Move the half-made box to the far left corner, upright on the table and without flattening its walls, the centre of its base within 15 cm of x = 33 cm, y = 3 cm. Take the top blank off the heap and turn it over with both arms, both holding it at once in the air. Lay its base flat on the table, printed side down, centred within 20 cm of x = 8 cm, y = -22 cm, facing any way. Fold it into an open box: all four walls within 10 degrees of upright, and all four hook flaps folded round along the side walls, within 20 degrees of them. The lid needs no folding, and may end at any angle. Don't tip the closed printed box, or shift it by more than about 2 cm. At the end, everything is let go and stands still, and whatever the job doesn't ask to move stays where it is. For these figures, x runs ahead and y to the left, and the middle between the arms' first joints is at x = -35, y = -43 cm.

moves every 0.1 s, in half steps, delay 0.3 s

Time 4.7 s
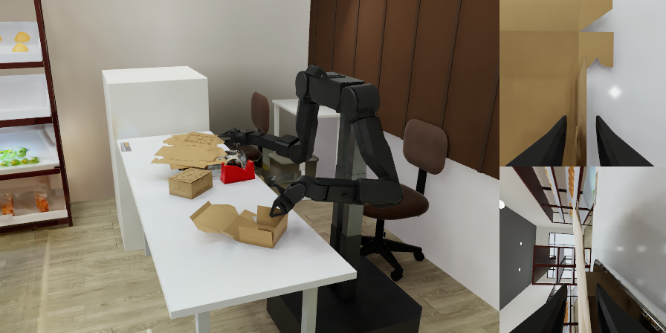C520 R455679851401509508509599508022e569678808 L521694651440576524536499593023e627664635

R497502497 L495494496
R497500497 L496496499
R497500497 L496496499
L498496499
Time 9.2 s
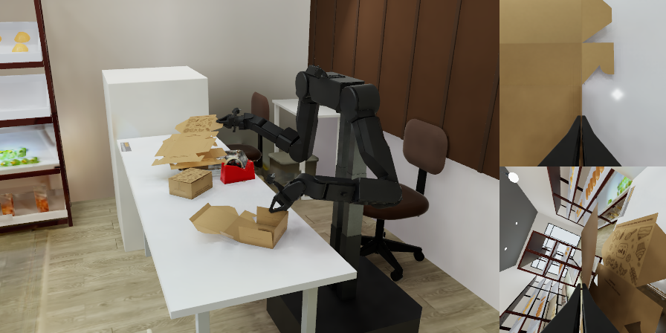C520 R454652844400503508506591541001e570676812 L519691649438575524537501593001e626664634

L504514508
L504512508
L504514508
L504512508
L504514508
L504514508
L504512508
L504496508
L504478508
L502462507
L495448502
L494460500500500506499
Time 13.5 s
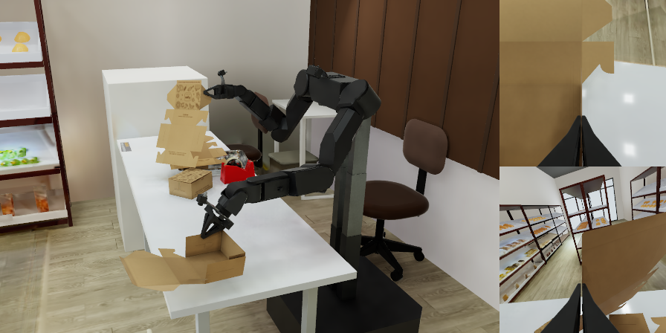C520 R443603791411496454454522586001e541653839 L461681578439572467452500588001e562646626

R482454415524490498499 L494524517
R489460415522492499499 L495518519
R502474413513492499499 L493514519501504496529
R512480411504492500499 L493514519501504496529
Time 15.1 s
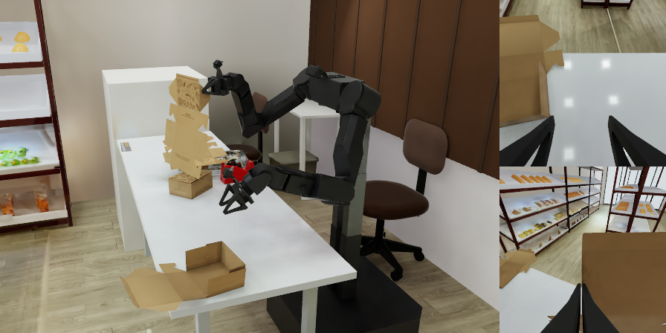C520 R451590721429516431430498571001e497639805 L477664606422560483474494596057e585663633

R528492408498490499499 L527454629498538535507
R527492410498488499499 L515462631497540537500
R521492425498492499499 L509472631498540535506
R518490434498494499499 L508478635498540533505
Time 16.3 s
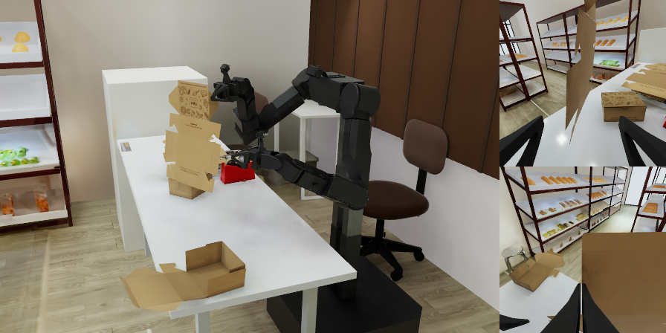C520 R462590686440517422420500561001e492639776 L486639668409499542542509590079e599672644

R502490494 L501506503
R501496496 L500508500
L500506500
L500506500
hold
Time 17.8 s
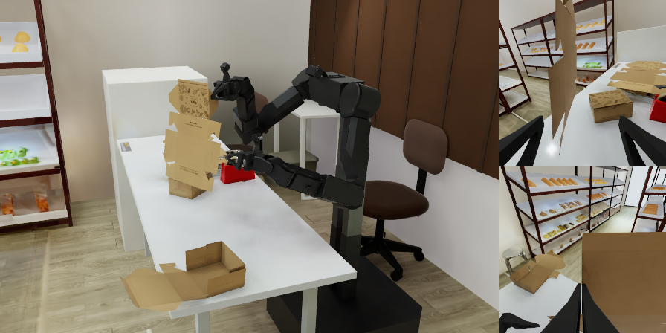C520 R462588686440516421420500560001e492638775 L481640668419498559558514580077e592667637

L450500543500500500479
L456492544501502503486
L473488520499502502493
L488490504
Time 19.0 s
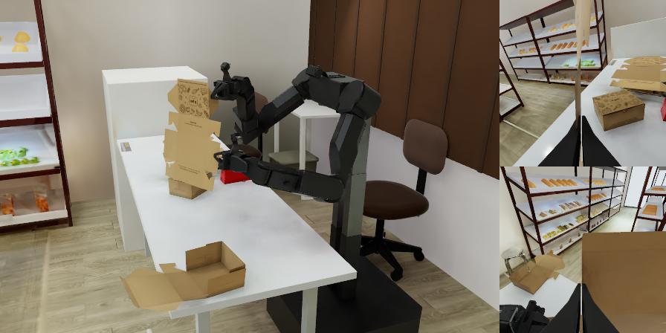C520 R462588686440516421420500561001e492638775 L465642672424501565564517575001e573661635

hold
hold
hold
hold
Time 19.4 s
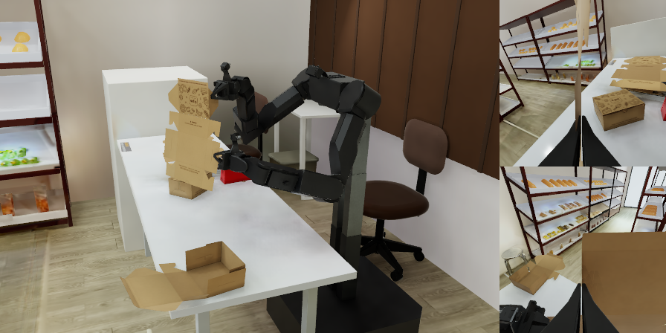C520 R462588686440515421420500561001e492638775 L465642672424501565565517575001e573660635

R516506521497500503499
R532512540493502506499
R543528550490506505499
R543540550492506505499
R542548541492510505499
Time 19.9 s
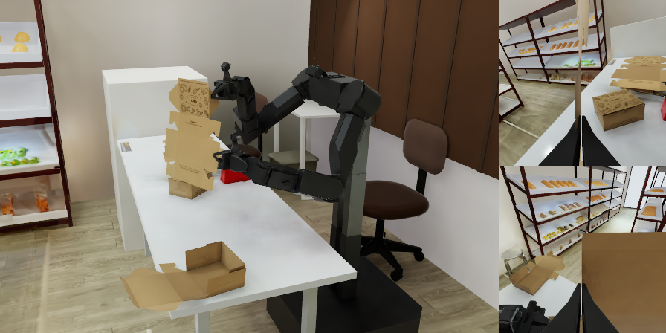C520 R463588687439514422421500561001e493640776 L465642672424501566565517574001e573660635

R537556537493516506499
R539560521492516504499
R540562508492518504499
R540558491493516502499
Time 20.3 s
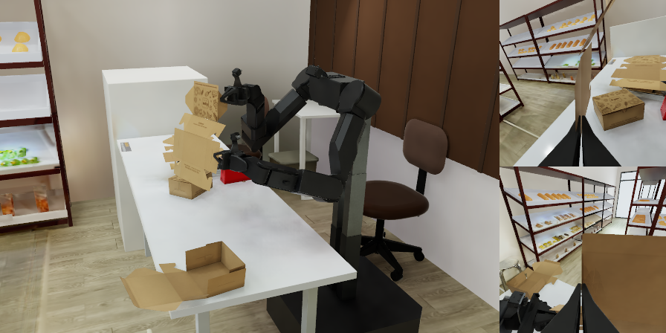C520 R471593695434504425425501567001e501651779 L465642673425502566565517574001e573660635

R540558478494514498499
R525546479496514499499
R514542480499512497499
R505530487498510499499
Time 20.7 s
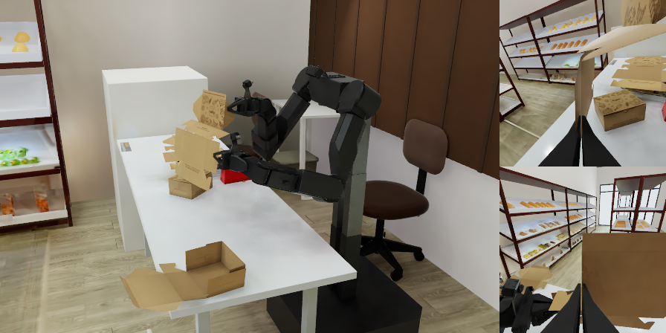C520 R478603697423496436436503577001e513662778 L465641672424501565564517575001e573660635

R504526489499506497499
R500518496
R499510497
R499506502500502500529
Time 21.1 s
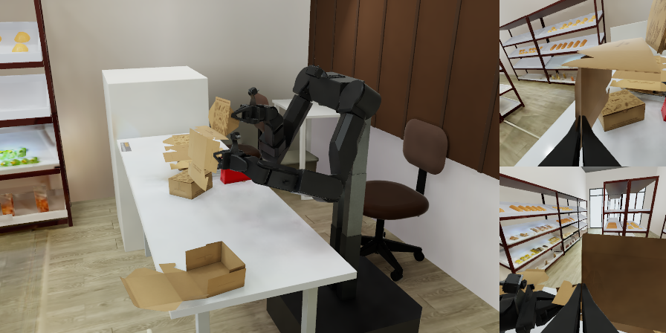C520 R481608694418494443442505581001e520667773 L465641673424501565564517574001e573660635

R499506502500502500529
R499506502501500498521 L501504498
R499506502 L501504498
hold
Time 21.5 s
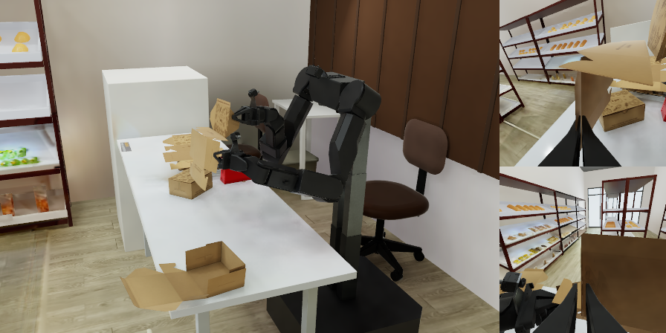C520 R481609693418494443443505582017e521668772 L465641673424501565565517574001e573660635

hold
hold
R527502520500500500510
R555504542500500500510
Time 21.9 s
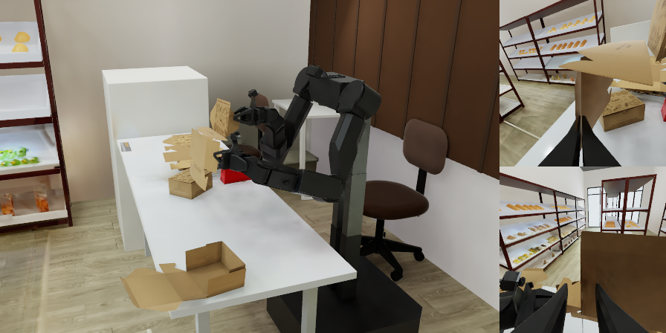C520 R481610693418494443443505582029e522669772 L465641673424501565565517574001e573660635

R559506560499490502514 L509502493503500499499
R541510568499482504510 L518504485
R503520591505472508512 L533508474503500497499
R483532598506460507508 L545512465504502495499
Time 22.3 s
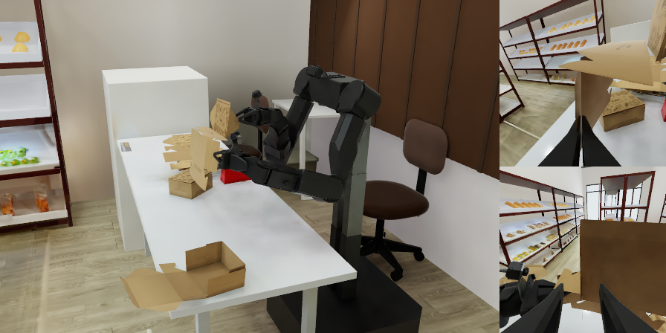C520 R487612697418496443442507582039e525670777 L465641672424501565565517574001e574660634

R458530619508466512511 L557514455505502493499
R458532614509464510508 L564514447505502493499
R456538601509462510512 L569518445505502493499
R441554597514466507508 L569516447505502491499
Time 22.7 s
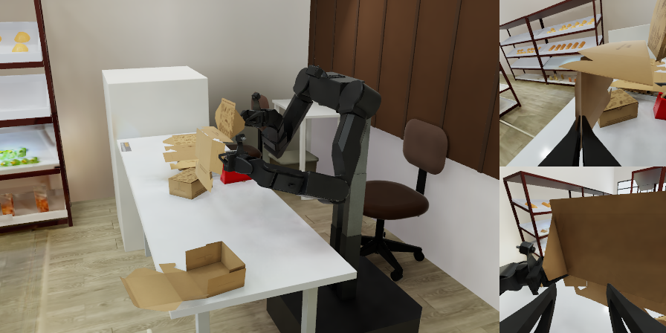C520 R489618711438495422422508562054e525663809 L471641668425499567566513574001e579660632

R430566562514470503510 L570516449505504491499
R424570532512472502507 L569514451505504493499
R424568487506472500510 L558516453505500493499
R422572463506474500507 L551514461505502493499
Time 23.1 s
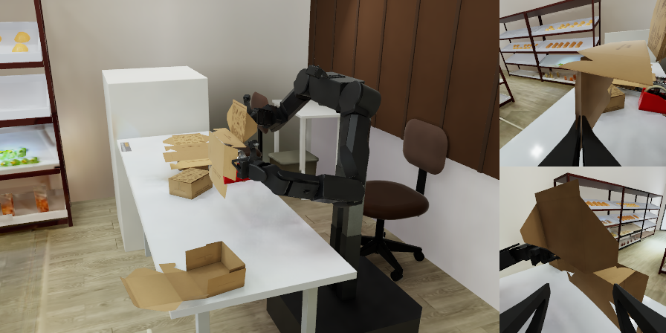C520 R486625727468495405405502532067e527641842 L485643657427499569568506573001e592659625

R428572441502470501510 L539510476
R429574439503470499507 L526510476501500496499
R442546468503488497500 L515506488
R462518492 L507506494
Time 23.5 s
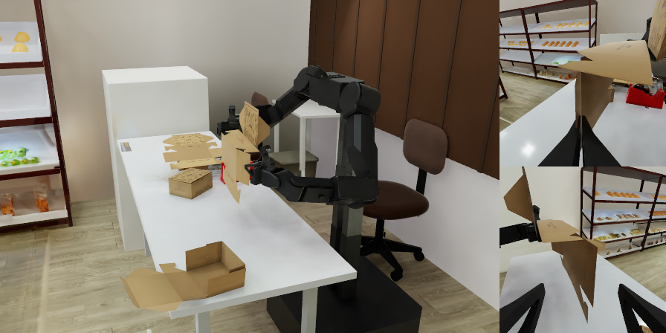C520 R475638724493498400400499507079e518638838 L496645649429499570570502571001e602655620

R495502507 L501506496
R500498506 L501506496
R500498504 L501506496
R500498504 L501504496
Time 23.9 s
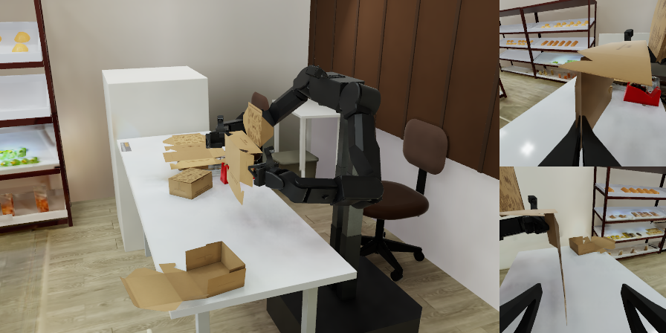C520 R467646717502499400400500498083e510641826 L498645648429499571571501571001e604654619

R500498506 L501502496
R500498504
R499500504
hold
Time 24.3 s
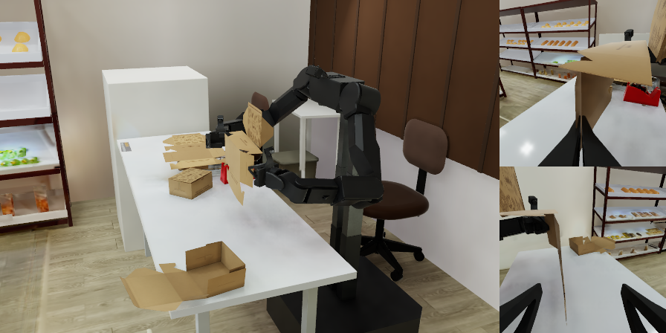C520 R467646717502499400400500498084e510641826 L498646648429499571571500571001e605654619

hold
hold
R525492486501498503486
R548486469503496503486
R552484447499496502477
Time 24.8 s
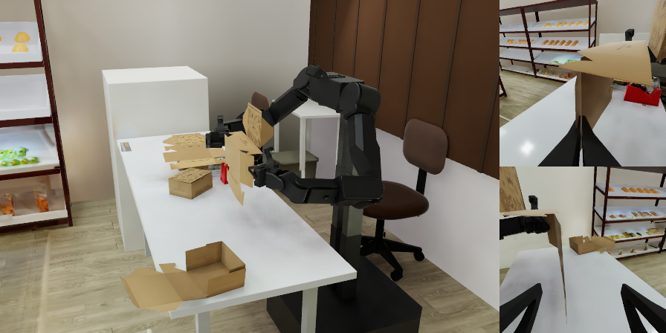C520 R467646718502499400400500498084e510641827 L498646647429500570570500571001e605654619

R544492433496496499485
R535496428494496498478
R537496428494496498486
R522496457496498499493
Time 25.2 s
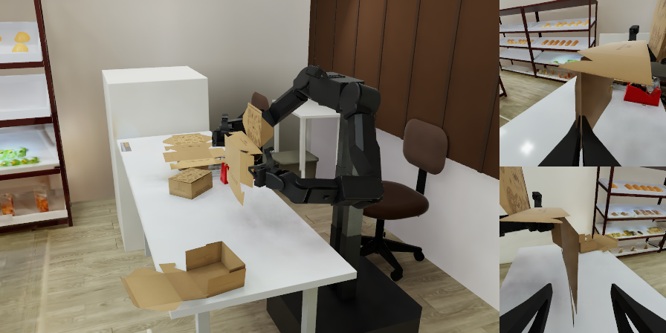C520 R472645713502503400400498498057e510642826 L498646647429500570570500571001e605654619

R514496480
R506498489498500499461
R505498491498500499461
R505498491498500499476
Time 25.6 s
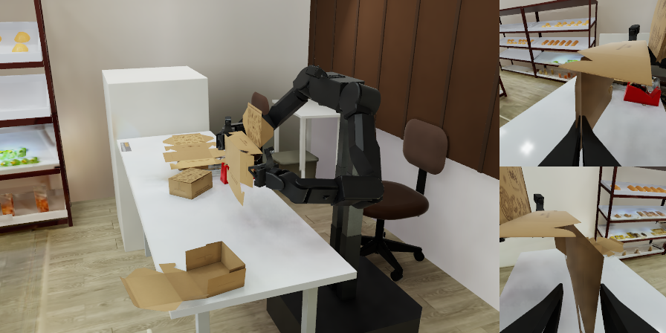C520 R477644704503501400400499497039e509646820 L498646647429500570570500571001e605654619

R505498491
R505500491
R505498493
R504498495 L500500504
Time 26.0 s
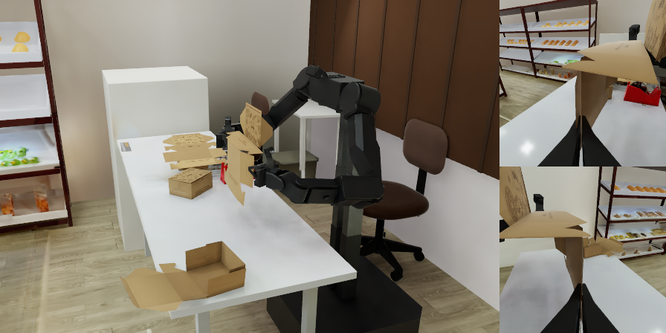C520 R477644704503501400400499497001e509646820 L498646647429500570570500571001e605654619

R503498497 L500500506
L500500504
R503498497
R503498497
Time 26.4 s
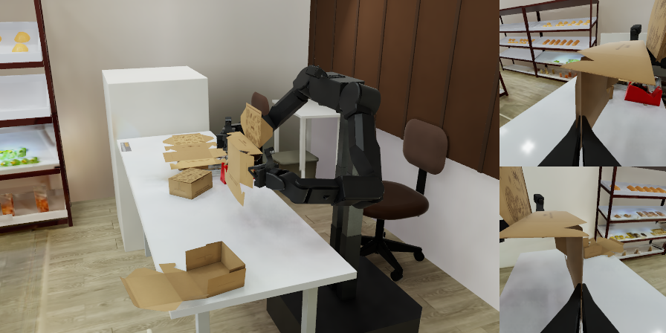C520 R477645703503501400400499497001e510647819 L498646646428500570570500572001e606654619

R503496499
L500500504
hold
L500500504
R517516495506510485499 L516516504506492483499
R533532493512522468499 L531532503510484467499
R555546497516522463499 L548542507508484462499
R555540497516522463499 L542534507506484462499
R544532495519524466499 L540528508505484463499
R544534495519522466499 L540528508502484465499
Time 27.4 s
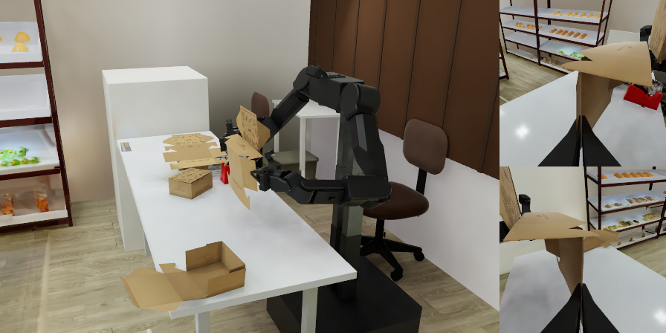C520 R480650702492508401401513509001e514651819 L502651646423508563562484577001e612653619

R545536493521522467499 L538530506503484463499
R542536490523522468499 L537530503503486463499
R542534486524520470499 L535532498499486461499
R537538486524518470499 L533534497497486461499
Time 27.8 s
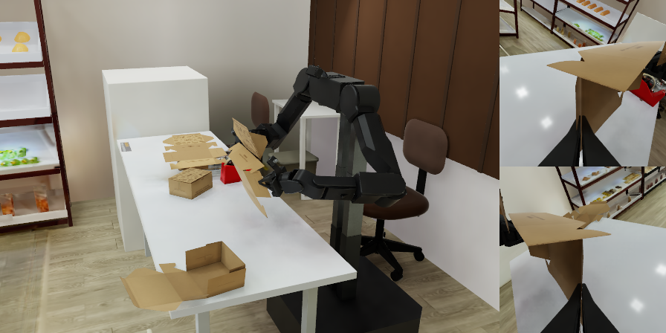C520 R488659700477527407412535532001e523660817 L509660647420529553543464583001e623650618

R521540491515512482499 L520534499498492476499
R504544495507506492499 L506536500500498489499
R497548501501502509499 L502542501495498509499
R499546502495502524499 L503542503489498524499
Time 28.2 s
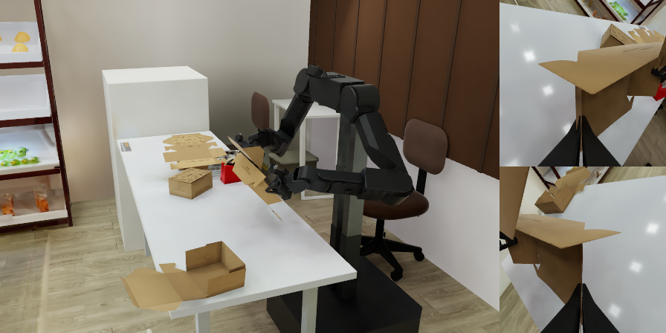C520 R495667698472548417427546551001e528667809 L515668646426550545521454586001e628648618

R503552510494500528499 L512548509492500527499
R503552514492500533499 L510546508491500531499
R503556514494498534499 L509554510491500531499
R505562515495498532499 L512560509491500531499
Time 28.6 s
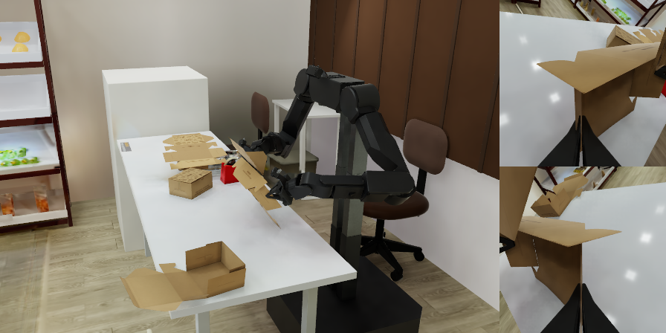C520 R496672696464540416424539551001e533669809 L515673645419543541525463589001e631650621

R506560513494498534499 L511558506489500530499
R508560512495498532499 L511556504490498528499
R510550512495498530499 L511548504491498524499
R511544510497498526499 L514542503492498523499
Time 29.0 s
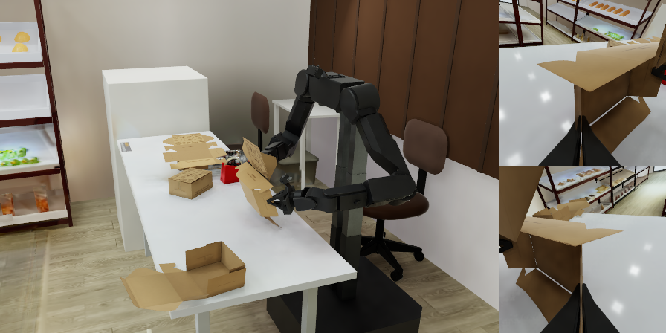C520 R496678697455520413415521549001e538670813 L516679646410522538534481592001e634655627

R515538510496498522499 L515536501493498519499
R516538508498498518499 L515536501494498515499
R511530506501498509499 L510528497495498507499
R505524504 L503522497
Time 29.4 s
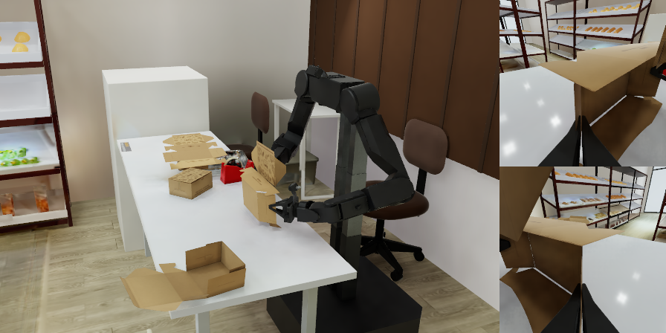C520 R498683699452502412412504548001e541670814 L518685647407503537537497593001e635659633

R496500500507498488499 L498496495503498486499
R490484498510500478499 L492480493506498477499
R484468492511500470499 L487466489508500473499
R479470488514500462499 L482464485511502466499
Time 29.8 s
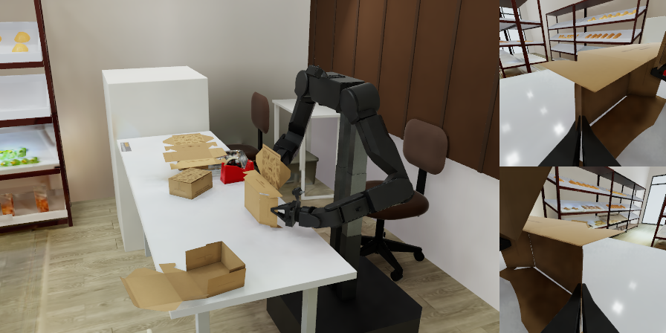C520 R500687699452499412412500548001e542671814 L519688647407501536536498593001e636660635

R475474482514502462499 L481468482511500464499
R473474481512504462499 L475466480509500465499
R471482481512504462499 L474472484509502463499
R468486484515504461499 L474476484511502464499
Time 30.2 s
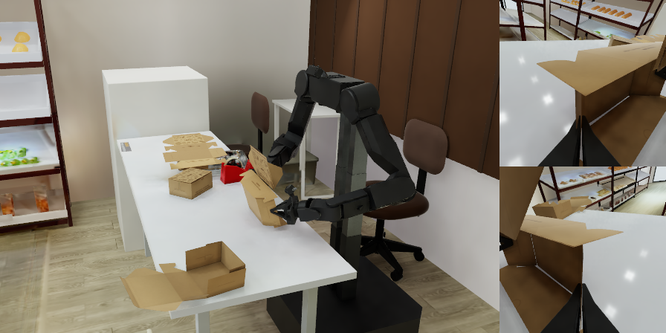C520 R499685697456523413415519549001e541671812 L519687645410524536531478592001e636658632

R468490482516504461499 L472480483509500463499
R470494483516504461499 L472486483509498463499
R470502483518506462499 L474488484508498460499
R469506480521506461499 L474492484506496460499
